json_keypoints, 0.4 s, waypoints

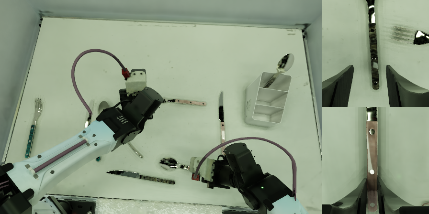R 149 -164 18, 8 54 -84, 99 -13 1, 12. L 353 87 73, 66 7 -75, 11 -99 0, 42. Camera 157 -4 749, 28 2 -96, 6 -100 -1
{"right": {"points": [139.0, -229.4, 118.5, 132.7, -162.1, 18.0, 164.6, -166.3, 18.4]}, "left": {"points": [274.2, 78.0, 163.3, 356.3, 56.0, 73.1, 349.4, 117.9, 73.1]}}

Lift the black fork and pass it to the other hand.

{"right": {"points": [138.8, -230.1, 162.8, 139.1, -163.0, 62.9, 158.9, -165.6, 63.2]}, "left": {"points": [276.5, 69.3, 132.2, 359.1, 54.8, 42.0, 350.1, 109.9, 42.1]}}
